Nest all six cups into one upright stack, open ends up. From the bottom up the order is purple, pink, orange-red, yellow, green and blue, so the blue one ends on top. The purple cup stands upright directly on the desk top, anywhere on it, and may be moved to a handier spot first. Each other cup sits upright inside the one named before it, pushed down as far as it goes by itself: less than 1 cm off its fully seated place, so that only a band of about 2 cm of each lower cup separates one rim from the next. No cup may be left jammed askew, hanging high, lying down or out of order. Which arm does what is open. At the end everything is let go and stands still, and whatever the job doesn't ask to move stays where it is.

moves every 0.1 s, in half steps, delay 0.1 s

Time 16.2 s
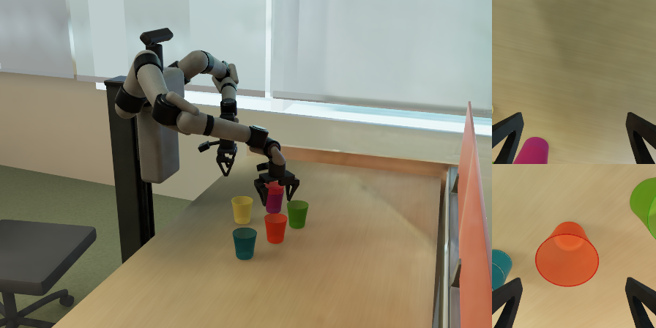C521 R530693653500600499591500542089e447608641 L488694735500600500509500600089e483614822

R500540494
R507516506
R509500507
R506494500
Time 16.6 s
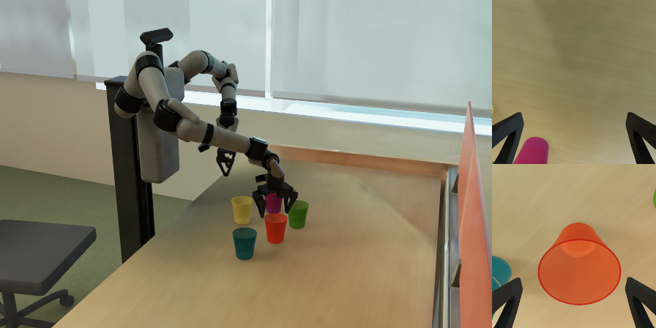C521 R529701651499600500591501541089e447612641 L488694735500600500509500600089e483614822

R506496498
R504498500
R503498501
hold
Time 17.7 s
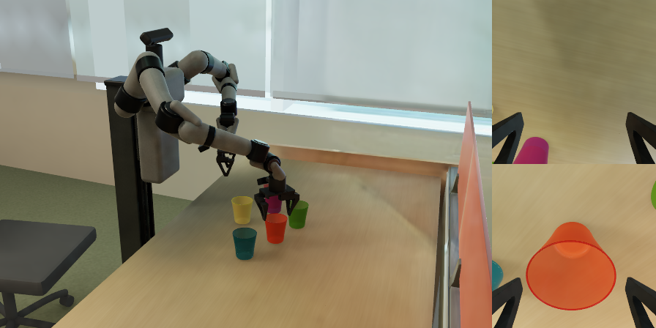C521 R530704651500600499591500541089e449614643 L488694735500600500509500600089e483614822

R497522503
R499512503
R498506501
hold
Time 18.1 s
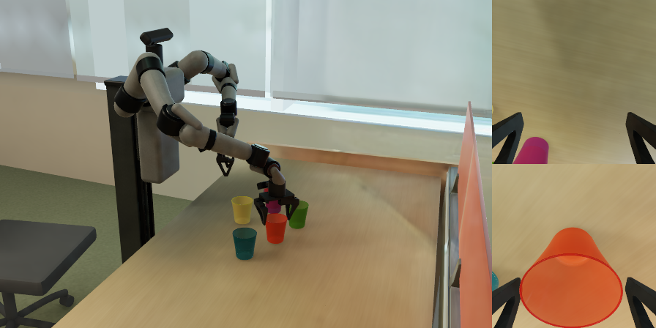C521 R530707651500600500591500541089e450616643 L488694735500600500509500600089e483614822

hold
hold
R498502501
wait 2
R498504501500500500475
R498504501500500500475
R500486504500500500486
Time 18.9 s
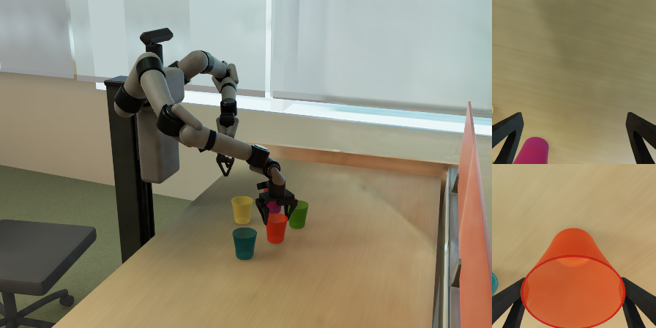C521 R530707652500600500591500541077e449616643 L488694735500600500509500600089e483614822

R500470511500502500489
R501450542500502500489
R500440562498502501489
R501432587
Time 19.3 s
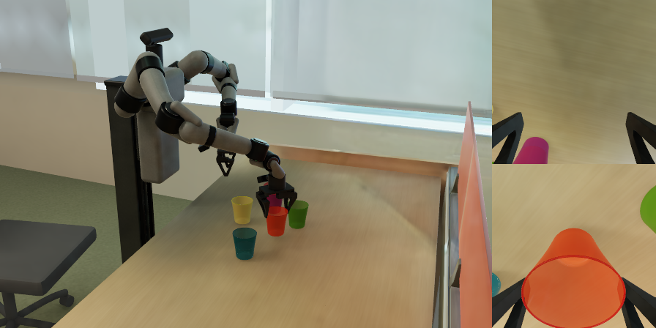C521 R530702658500600501591499540076e449614643 L488694735500600500509500600089e483614822

R503428593
R503418593
R502412591
R502414597
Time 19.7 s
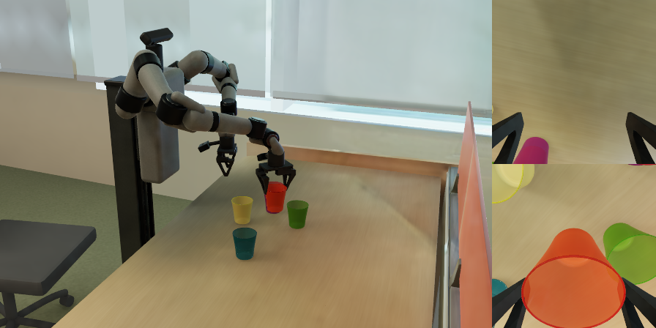C521 R531687676500600501592500540076e450607644 L488694735500600500509500600089e483614822

R500420598
R499446601
R498468603
R496494591
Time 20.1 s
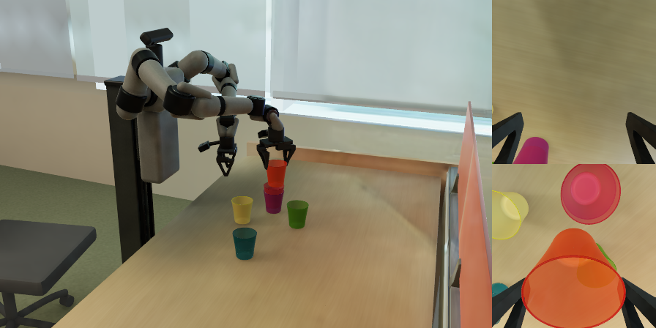C521 R532674696502600500592499539076e455602648 L488694735500600500509500600089e483614822

R493508577
R496514546e522496526
R498518524e513494519
R502510506
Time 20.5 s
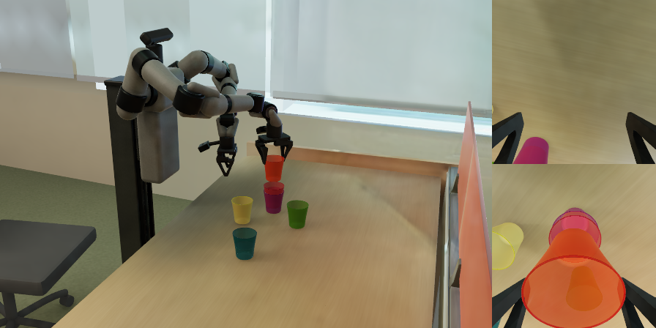C521 R531676709500600501591500541076e461603654 L488694735500600500509500600089e483614822

hold
hold
hold
hold
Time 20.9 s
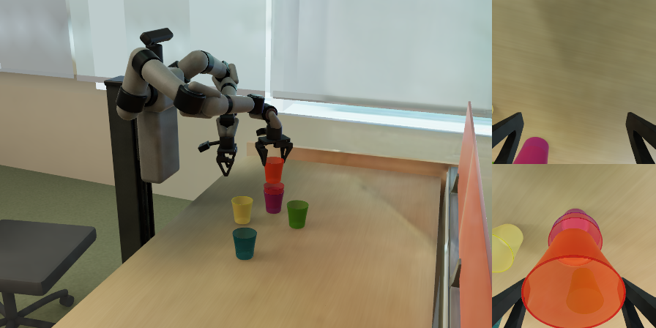C521 R531677709500600500591500541076e462603655 L488694735500600500509500600089e483614822

hold
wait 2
R502520499
R504540500
R500562500
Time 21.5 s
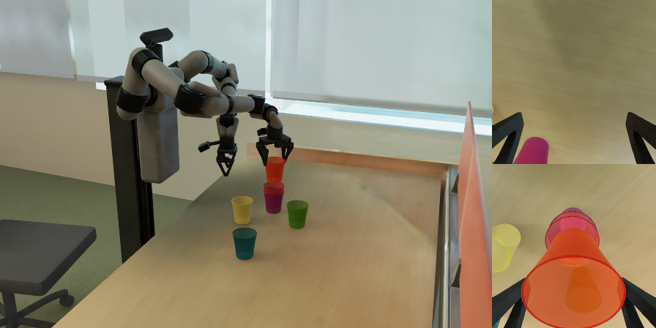C521 R532678709501600500592499540076e462604655 L488694735500600500509500600089e483614822

R494576502
R495568504
R496558506
R496540506
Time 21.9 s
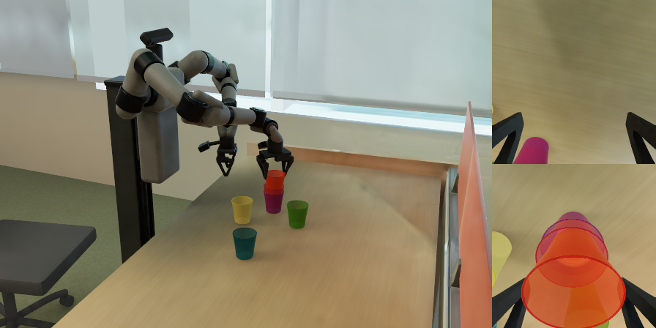C521 R532691709500600500592500539076e463610657 L488694735500600500509500600089e483614822

R495530504
R497516503
R498508501
R498504501
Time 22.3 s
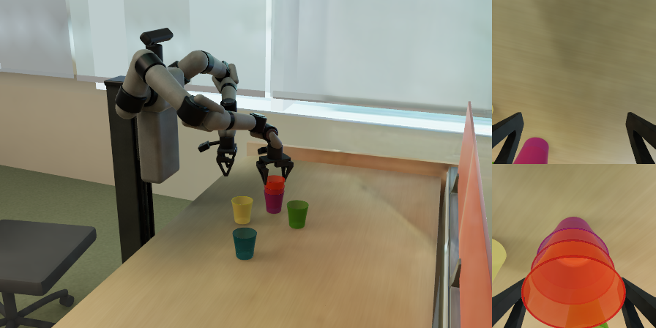C521 R532695709500600500592500539076e464613658 L488694735500600500509500600089e483614822

R498504501
R498504501
R499504503
R498504501
R498502501
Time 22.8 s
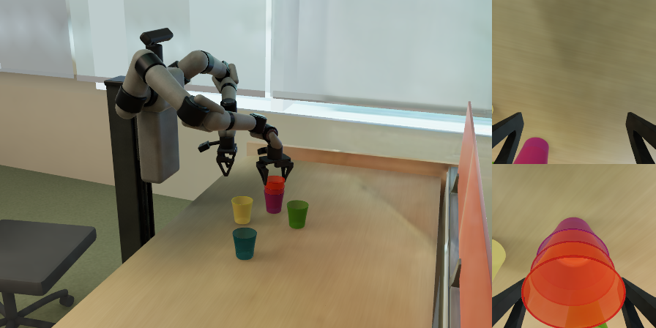C521 R532696709500600500592500540076e464613658 L488694735500600500509500600089e483614822

hold
hold
R498498501500498500515
R498498501500500500515
R499476498500500500512
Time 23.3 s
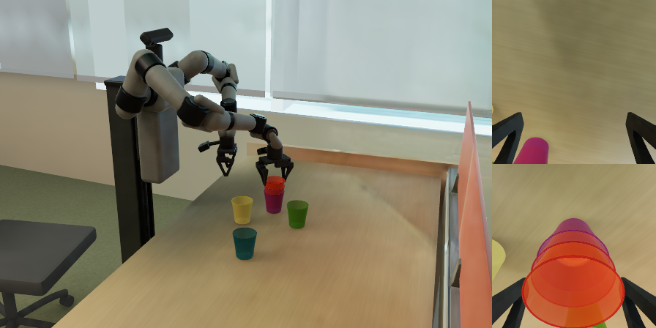C521 R532696709500600500591500541083e464613657 L488694735500600500509500600089e483613822

R500452500 Le507474491
R492438467 Le510468488
R486434435 L513498500
R472466391 L506500498
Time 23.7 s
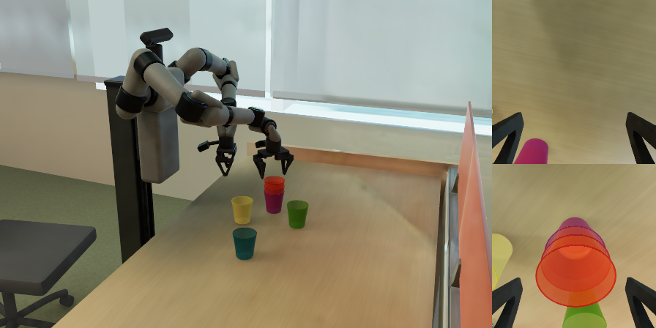C521 R530688708501600501591499543089e461609654 L488694736501600501509499600089e484610821

R464494370 L494504502
R460508363 L496502501e508470486
R459508366 Le509464484
R456508371 L517494477500496496500
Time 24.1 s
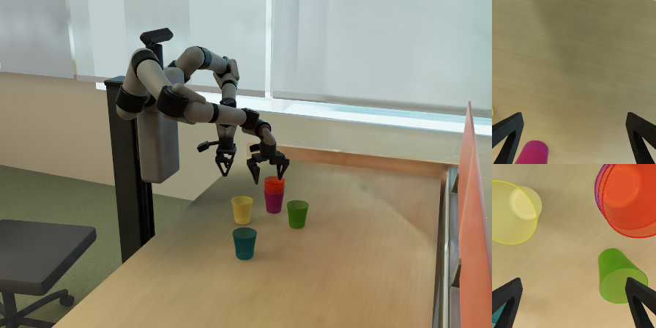C521 R524685684501600500591499542089e448602644 L487694736499600500509500600089e485609819

R458508370 L519494453499492498500
R459508368 L519496418501480502500
R457510367 L525494395501466502500e561548411
R459506368 L523492374499462503500e563548389
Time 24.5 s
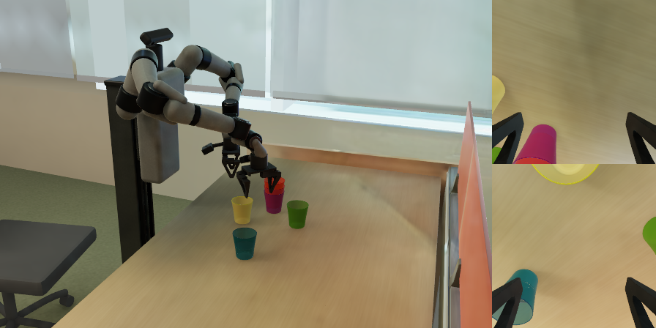C521 R515688660500600501590500543089e436598637 L493692724501600500496500600089e491614811

R460506370 L529486372502464499500
R463514377 L528490376502466499500
R464518387 L524494380500468500500
R473536422 L511524415503478501500e518508399
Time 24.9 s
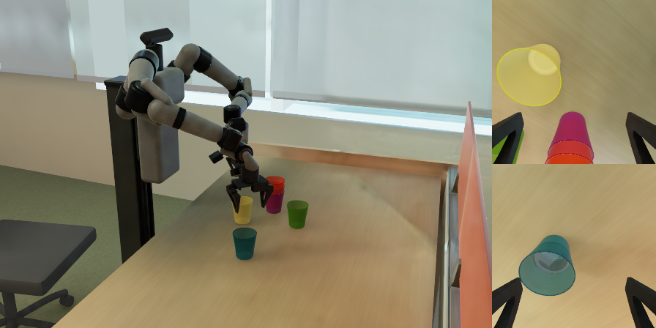C521 R507690635500600500591500542089e429597634 L501690699500600499466501594089e501625790

R481548449 L502548444502488499500e510498424
R490546480 L502548478505496496500
R499534498 L500540496505502496500
R508514505 L497526503503504497500
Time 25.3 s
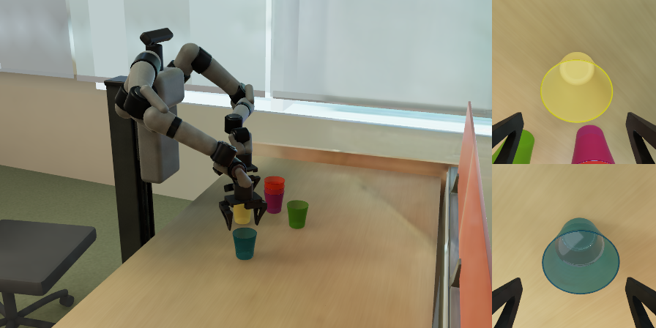C521 R502699624499600500591501540089e428601634 L503696688499600498456501590089e502628777

R508502504 L494518507503504497500
R504496499 L496510508505506496500
R504496499 L496510508505506496500
R504496499 L496510508505506496500
R504498499 L496510508505504496500
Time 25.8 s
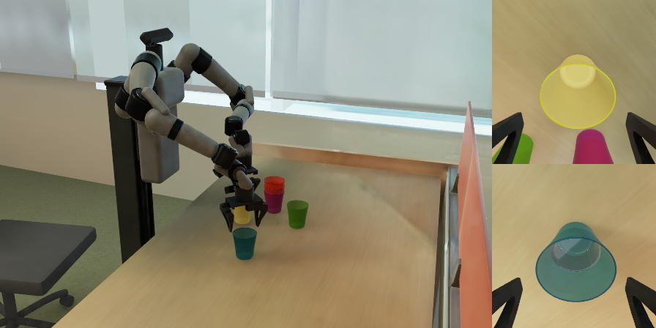C521 R503700625499600500591500541089e429602634 L503698688498600499456501590089e502629777

L501504504
hold
hold
hold
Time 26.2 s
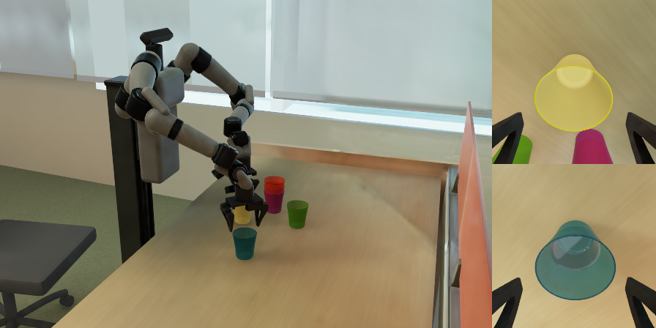C521 R503700625500600500591500541089e429602634 L503698688500600500458500591089e502628776

hold
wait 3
L499514496
L498528494
L497534497
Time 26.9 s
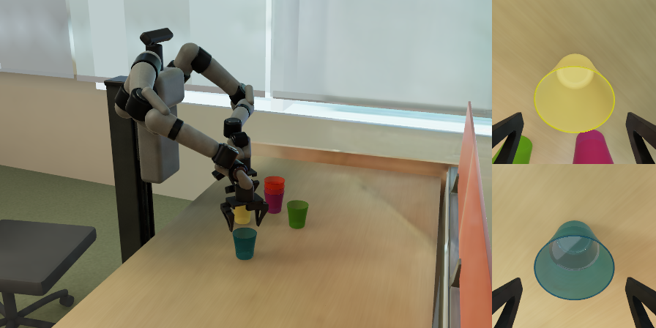C521 R504699625500600500591500541089e429602634 L503699688501600500458500591089e502628776

L491538499
L496530500e497504493
L496522500e500500494
L497508499
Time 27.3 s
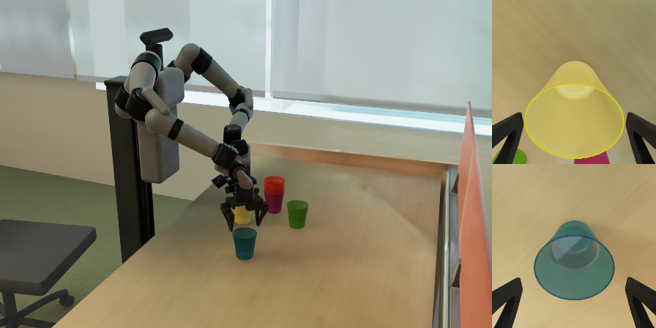C521 R504699625500600500591500541089e429602634 L502707688500600500457500590089e501631774

L500500496
L499498496
hold
hold
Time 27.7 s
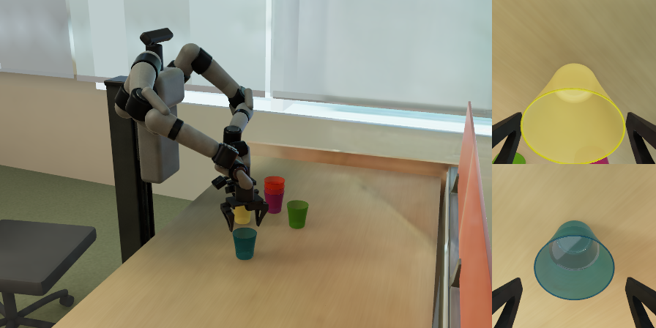C521 R504699625500600500591500541089e429602634 L502707688500600500457500590089e501631774

hold
L501500497500502500475
L502502499500502500475
L500482500500500500487
L501462502500500500489
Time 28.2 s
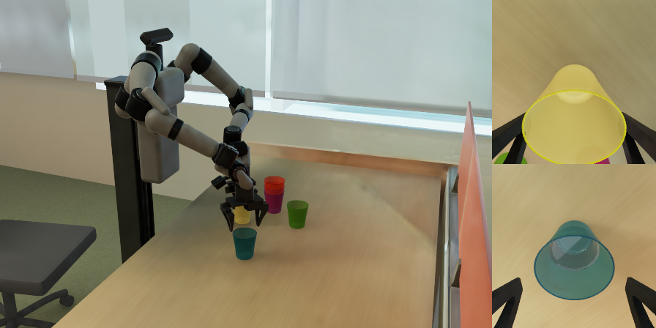C521 R504699625500600500591500541089e429602634 L502707688500600500458500591076e502630774

L503424503500500500489
L511398507500498500489
L541388523
L556396541e511412547
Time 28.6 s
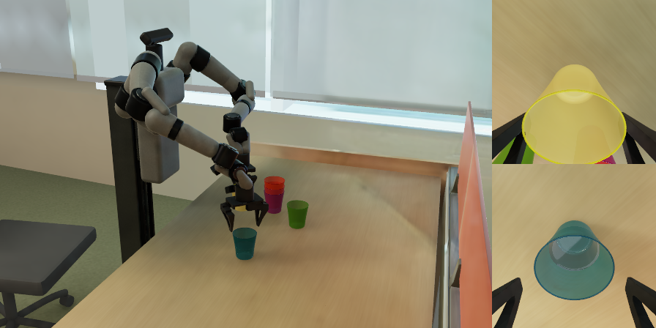C521 R504699625500600500591500541089e429602634 L502692688500600499459501591076e503622777

L576410561e503410559
L588412563
L588424565
L579442569
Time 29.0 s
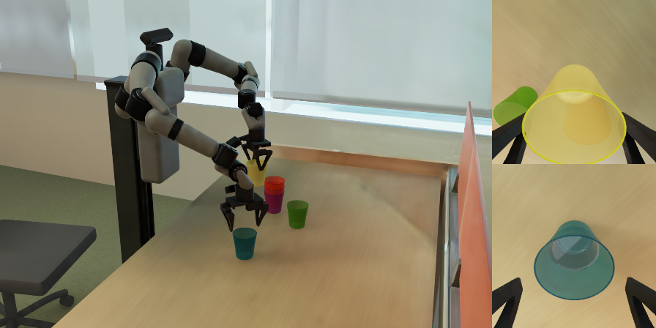C521 R504699625500600500591500541089e429602634 L517673698500600499459501591076e504608787

L567474560e486458537
L562496552e488466524
L540514534
L518524519
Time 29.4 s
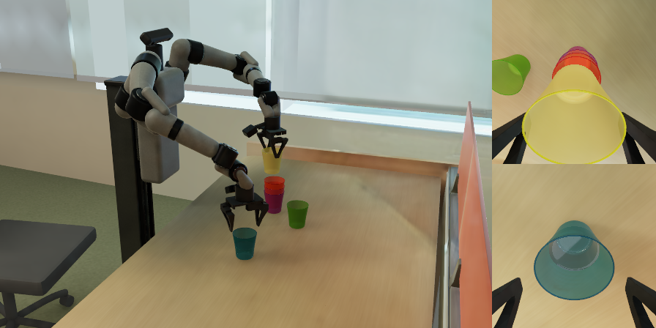C521 R504699625500600500591500541089e429602634 L530668708501600500459501591076e502601794

L503518507
L498512505
L499506503
L501504502
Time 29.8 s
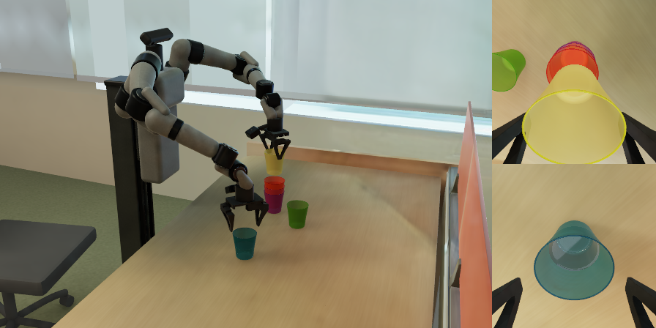C521 R504699625500600500591500541089e429602634 L532670710500600500458500591076e501601795

L501504502
L501504502
L501504502
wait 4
L499522496
L497542491
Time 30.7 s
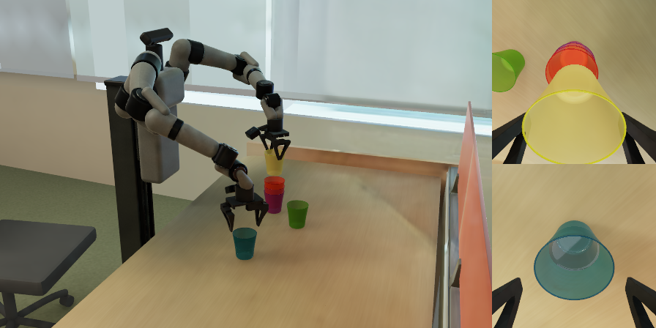C521 R504699625500600500591500541089e429602634 L532670710501600500458501591076e501602795

L493566492
L493572494
L497566499
L495556498
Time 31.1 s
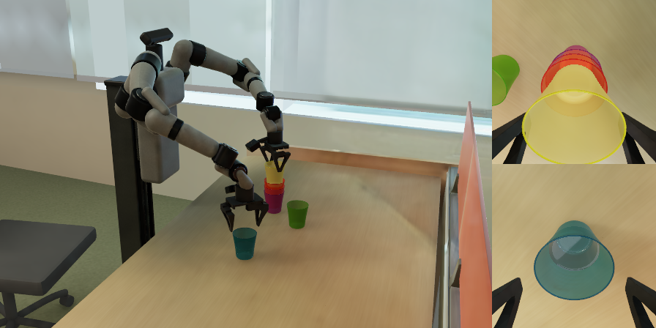C521 R504699625500600500591500541089e429602634 L532683709501600500458500591076e502607793

L496538495
L496526495
L499512496
L499504498
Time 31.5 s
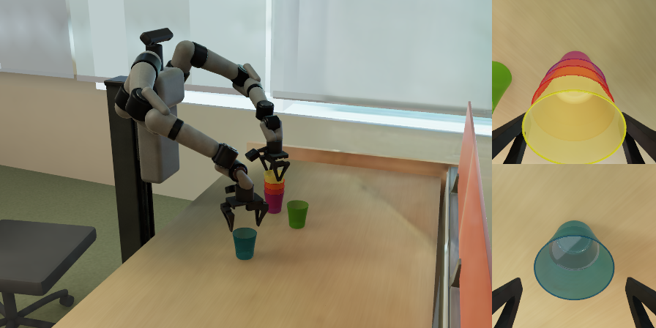C521 R504699625500600500591500541089e429602634 L532690709500600500458500591076e503612792

hold
hold
L497498499500500500515
L499498498500500500515
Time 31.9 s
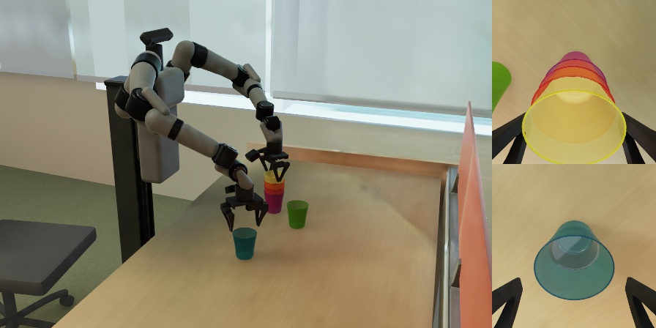C521 R504699625500600500591500541089e429602634 L532690709500600500458500591077e503612792

L499476498500500500511
L499456498
L508430488
L522412479
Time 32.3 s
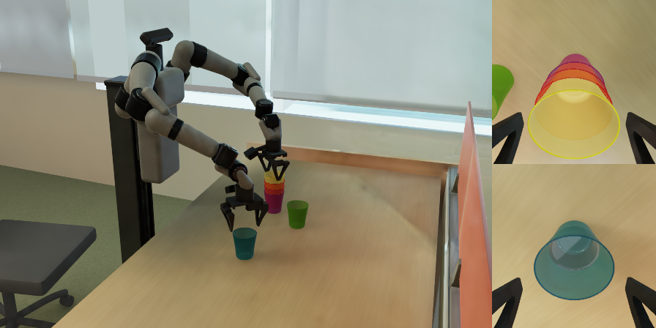C521 R504699625500600500591500541089e429602634 L530687708499600500459499591089e503610790

L544452441499488498500
L556502411500480500500
L555534396501478502500
L548536394499478503500
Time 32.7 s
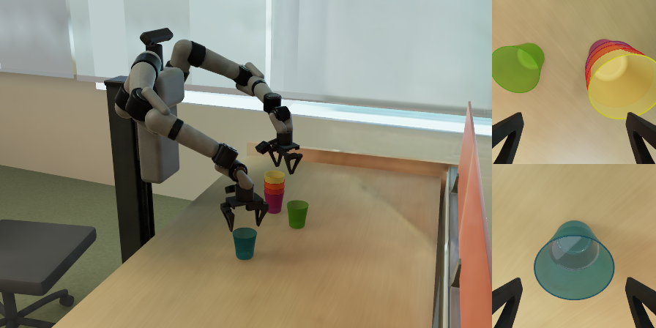C521 R504699625500600500591500541089e429602634 L541680697501600500450500587089e505610779

L542538407498478501500e495526382
L531548424499482503500e487520392
L517554453498488501500
L502556471499494503500
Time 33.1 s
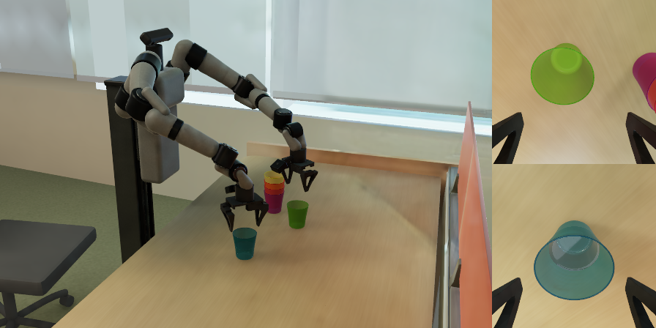C521 R504699625500600500591500541089e429602634 L551690681501600501438500578089e505617758

L498544488
L501532497
L500512494
L501502497
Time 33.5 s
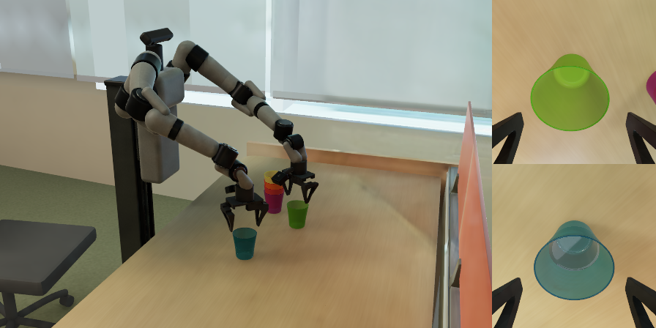C521 R504699625500600500591500541089e429602634 L550698679500600501437499577089e503621752

L501496497
L501496497
hold
hold
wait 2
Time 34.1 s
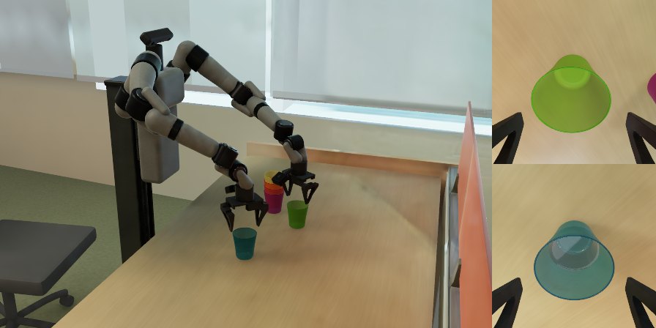C521 R504699625500600500591500541089e429602634 L551699679500600501436499577089e503621752

hold
L500514496
L499526492
L495536493500498500500
L494538496
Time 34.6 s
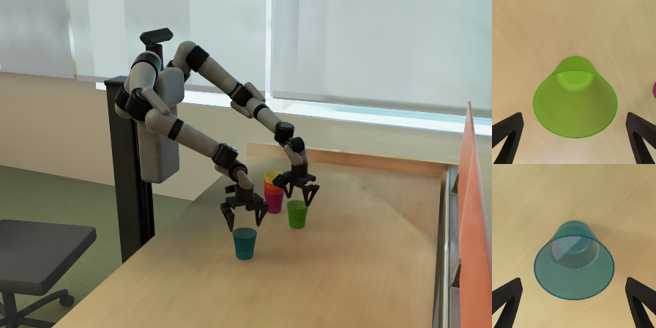C521 R504699625500600500591500541089e429602634 L551702678500600501436500577089e502622750

L497528499
L498520501
L499508498
L499504498
